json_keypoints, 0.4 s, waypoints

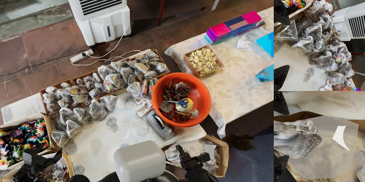R 211 -290 -32, 37 10 -92, -89 -24 -38, 92. L 267 448 247, 75 -29 -60, -36 -93 0, 92. Camera 40 10 1389, 42 -3 -91, -5 -100 1
{"right": {"points": [166.5, -301.6, 78.6, 260.8, -276.4, -11.1, 160.4, -303.1, -53.8]}, "left": {"points": [178.0, 483.4, 318.8, 246.9, 395.7, 247.3, 287.9, 500.4, 246.7]}}

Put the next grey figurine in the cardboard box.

{"right": {"points": [207.1, -252.3, 191.3, 305.4, -218.7, 109.0, 217.5, -268.9, 60.2]}}
